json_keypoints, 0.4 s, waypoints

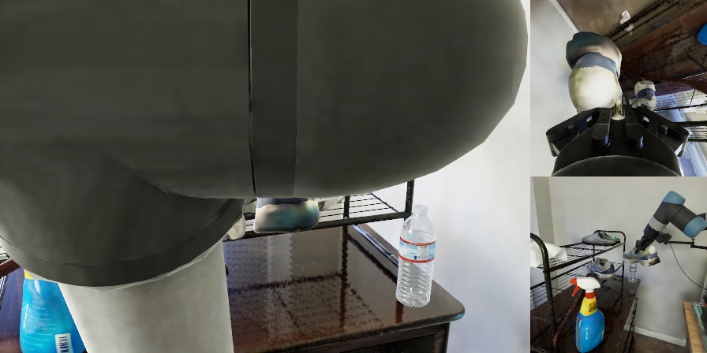R 435 -15 321, 50 -30 -82, 41 91 -8, 14. Camera -365 162 588, 92 -21 -32, -22 -98 0
{"arm": {"points": [374.9, 20.7, 418.4, 427.7, -30.1, 322.0, 441.3, 0.4, 319.2]}}

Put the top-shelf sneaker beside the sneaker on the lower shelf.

{"arm": {"points": [493.4, -85.2, 358.8, 565.4, -96.7, 262.9, 568.1, -77.0, 264.7]}}
